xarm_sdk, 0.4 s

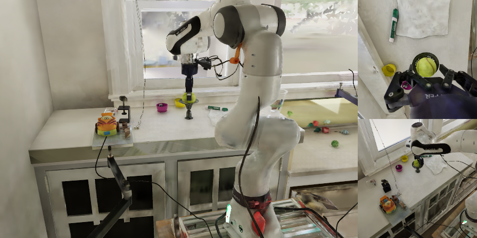R 546 59 103, 0 0 -100, -95 31 0, 88. Camera -773 439 523, 91 -23 -36, -24 -97 0
arm.set_servo_cartesian([545.8, 58.9, 103.3, -179.8, -0.2, -108.0])
arm.set_gripper_position(847)

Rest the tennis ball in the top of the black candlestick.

arm.set_servo_cartesian([544.8, 58.6, 129.7, -180.0, -0.2, -108.1])
arm.set_gripper_position(850)
